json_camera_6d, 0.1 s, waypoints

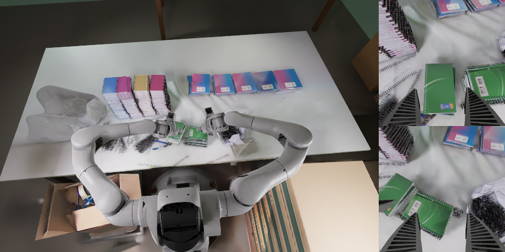R 101 9 1283, -11 8 99, 96 -25 13, 96. L -92 22 1329, 13 3 99, 97 21 -13, 96. Camera 1310, -1 -48 -88
{"right": {"position": [0.101, 0.009, 1.283], "rotation": [-0.263, -0.963, 0.053, 0.959, -0.255, 0.127], "gripper": 0.096}, "left": {"position": [-0.092, 0.022, 1.329], "rotation": [0.208, -0.978, 0.002, 0.969, 0.206, -0.133], "gripper": 0.096}}

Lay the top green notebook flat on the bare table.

{"right": {"position": [0.100, 0.009, 1.284], "rotation": [-0.265, -0.962, 0.061, 0.958, -0.256, 0.127], "gripper": 0.096}, "left": {"position": [-0.094, 0.032, 1.344], "rotation": [0.211, -0.977, -0.002, 0.969, 0.210, -0.131], "gripper": 0.096}}
